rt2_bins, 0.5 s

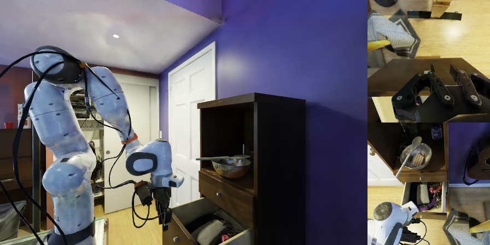R 304 -50 75, 4 0 -100, -4 100 0, 39. Camera 110 -629 493, 44 90 0, 90 -44 0

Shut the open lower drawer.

0 183 131 127 127 115 128 139
